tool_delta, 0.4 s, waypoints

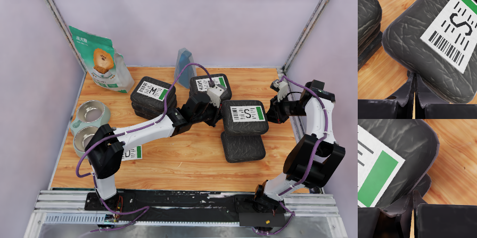R 351 779 467, -60 68 42, 73 24 64, 0. L 159 752 460, 77 42 48, 61 -25 -75, 0. Camera 947, -1 86 51, 100 1 0

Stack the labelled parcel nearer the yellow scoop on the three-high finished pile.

R575483506504507505500 L550490484482499506500
